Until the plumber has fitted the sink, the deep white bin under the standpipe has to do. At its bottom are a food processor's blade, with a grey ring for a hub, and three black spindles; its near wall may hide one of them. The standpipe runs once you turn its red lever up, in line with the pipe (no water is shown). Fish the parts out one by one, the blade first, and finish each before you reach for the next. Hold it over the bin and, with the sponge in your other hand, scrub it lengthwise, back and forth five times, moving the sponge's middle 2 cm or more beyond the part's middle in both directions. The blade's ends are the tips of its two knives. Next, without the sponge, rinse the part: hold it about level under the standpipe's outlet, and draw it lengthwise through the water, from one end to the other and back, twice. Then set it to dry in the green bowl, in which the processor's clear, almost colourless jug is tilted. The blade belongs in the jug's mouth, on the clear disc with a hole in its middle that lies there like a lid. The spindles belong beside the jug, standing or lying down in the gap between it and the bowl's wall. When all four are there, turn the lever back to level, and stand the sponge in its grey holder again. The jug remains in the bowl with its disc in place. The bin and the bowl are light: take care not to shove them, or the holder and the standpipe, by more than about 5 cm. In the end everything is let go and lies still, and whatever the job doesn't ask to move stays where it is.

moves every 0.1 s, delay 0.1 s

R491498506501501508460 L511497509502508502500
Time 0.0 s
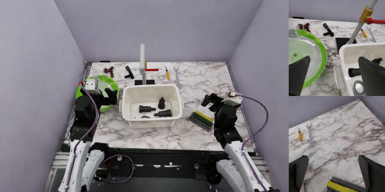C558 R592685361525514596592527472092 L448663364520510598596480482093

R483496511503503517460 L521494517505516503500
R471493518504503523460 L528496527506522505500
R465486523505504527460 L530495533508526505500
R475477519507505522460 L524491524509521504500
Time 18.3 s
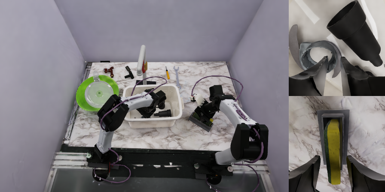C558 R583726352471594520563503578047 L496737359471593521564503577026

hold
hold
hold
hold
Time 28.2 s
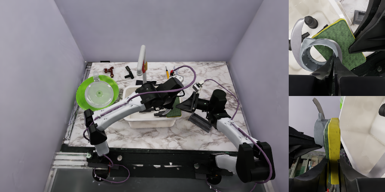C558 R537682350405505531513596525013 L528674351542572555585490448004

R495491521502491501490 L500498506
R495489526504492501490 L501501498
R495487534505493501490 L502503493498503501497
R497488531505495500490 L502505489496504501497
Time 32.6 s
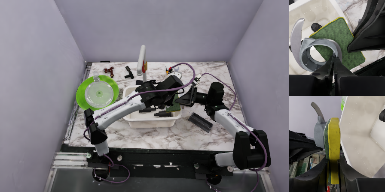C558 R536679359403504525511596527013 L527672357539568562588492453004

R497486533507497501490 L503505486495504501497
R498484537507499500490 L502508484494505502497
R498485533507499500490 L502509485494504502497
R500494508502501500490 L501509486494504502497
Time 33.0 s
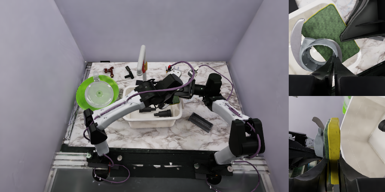C558 R535676369402502522510594533013 L527671357540567562588492452004

R502504481497502500490 L500509488495503502497
R502507476497502500490 L500508491495502502497
R503509466496502501490 L499505496
R502511462495501501490 L499501504
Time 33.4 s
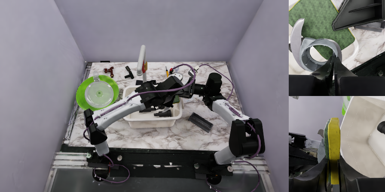C558 R535677365403503524511594532013 L528673352542572556585490448004

R502514453494500501490 L499499508502497499497
R501510458495498501490 L500497512504496499497
R500511454494496502490 L499495516506496499497
R500513447493493502490 L499494517507496499497
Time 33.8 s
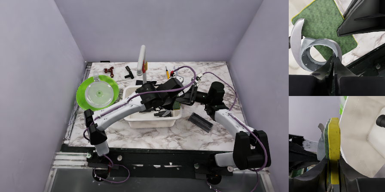C558 R536680357405504531514595528013 L528675348543575551584488447004

R499512452494492502490 L499494517507495499497
R497502479498491502490 L500495516506496499497
R495495508500491501490 L500497510504498500497
R495495512500491501490 L499499508503499500497
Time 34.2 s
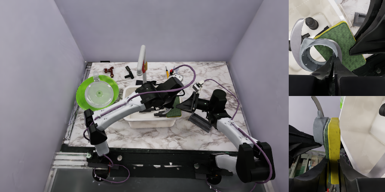C558 R537681350405505530513596525013 L528673352542571556586489450004

R495491522502492501490 L500501502
R496490527504494501490 L502504494498503501497
R496487536505494501490 L502505490497503501497
R497488533505497500490 L502507488495504501497
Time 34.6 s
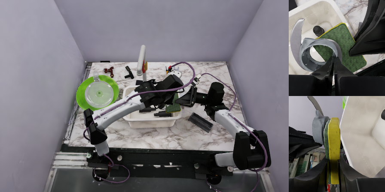C558 R536679356403503524510596527013 L527671357540567562588492453004

R498485538507500500490 L502509485494504501497
R498482541508501500490 L502510483493505502497
R499485536507501500490 L501510483493504502497
R501494510502502500490 L501510483493504502497
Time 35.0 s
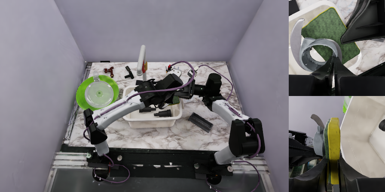C558 R535676367402502521509594533013 L527670358540566564588492453004

R503505482497502500490 L501510483493504502497
R503507477496502500490 L500510485493504502497
R503510467495503500490 L500507490495502501497
R503510463495502501490 L499502498
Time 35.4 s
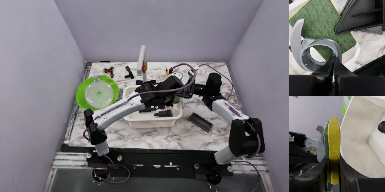C558 R535677365403503522510594532013 L528673353541570558586491449004

R503513454494501501490 L499500503
R502509459495499501490 L499496508503497499497
R501508455495497502490 L499492514506496498497
R500510449494494502490 L499491517507496498497
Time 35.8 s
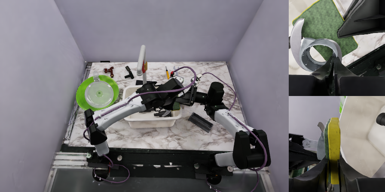C558 R536681357405505531514595528013 L528675348542575551584489447004

R499509452494493503490 L499491517507496498497
R497500478498491502490 L499490517507496498497
R495492505501490502490 L499490517507496498497
R495491510501490502490 L499491517507496498497
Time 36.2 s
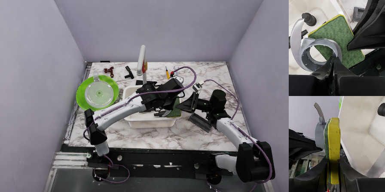C558 R537682350405505532514596524013 L528675349542575552584489448004

R495489520503491502490 L500492513505497499497
R496487524505492501490 L501495505503500499497
R496486529506492501490 L502497500
R496485530507494501490 L503499495
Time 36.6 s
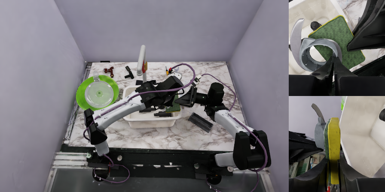C558 R536680357404504527511596526013 L527673355540570560587492452004

R497487527506497501490 L503502489496504500497
R498488524505499500490 L503505485494504501497
R499488523505500500490 L503506483494504501497
R499489520504501500490 L502506483493504501497
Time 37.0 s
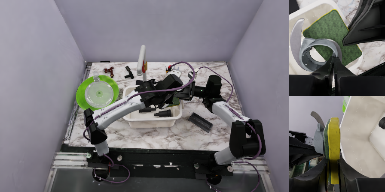C558 R535677365402503522510594531013 L527671358539566564588493453004

R499491518 L502508483493504502497
R499493516502501501490 L501509482493505502497
R499493516 L501508483493505502497
R499494515502501500490 L501509484493504502497
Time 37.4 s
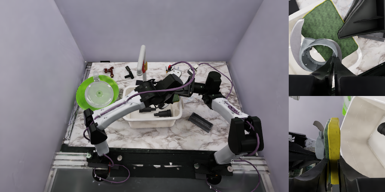C558 R534676368402502522510594533013 L527671356540568562587492452004

R499493515 L500506489495502501497
R499493512 L500504494497501500497
R500495509 L500503497
R500497507 L500501499
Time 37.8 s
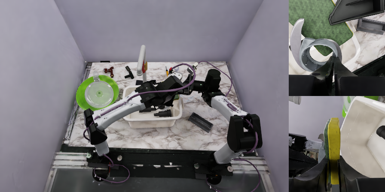C558 R534675371402502521510594534013 L527673354541570558586491450004

R500498506
R500498506
R500498506
R500498506
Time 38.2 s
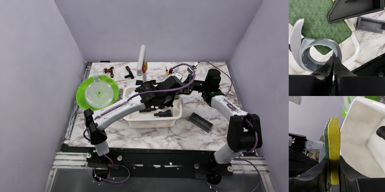C558 R534675371402502521510594534013 L528673353541571557586491450004

R500499505
R500499503
R500500502
hold
